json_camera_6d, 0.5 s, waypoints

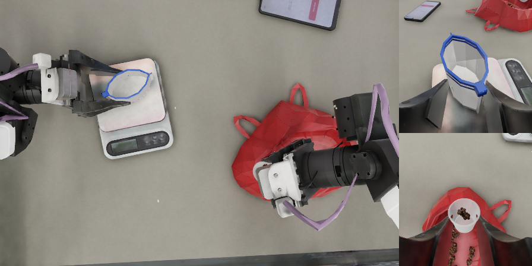R 122 65 624, -76 17 63, -25 -97 -4, 34. L -140 -82 641, 99 -4 12, 4 100 -2, 49. Camera 706, 9 -2 -100
{"right": {"position": [0.122, 0.065, 0.624], "rotation": [-0.602, 0.190, -0.776, -0.252, -0.967, -0.041], "gripper": 0.034}, "left": {"position": [-0.140, -0.082, 0.641], "rotation": [0.117, -0.026, -0.993, 0.041, 0.999, -0.022], "gripper": 0.049}}

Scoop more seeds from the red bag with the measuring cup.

{"right": {"position": [0.062, 0.004, 0.587], "rotation": [-0.591, 0.295, -0.751, -0.152, -0.955, -0.255], "gripper": 0.025}, "left": {"position": [-0.140, -0.082, 0.641], "rotation": [0.116, -0.023, -0.993, 0.037, 0.999, -0.019], "gripper": 0.044}}
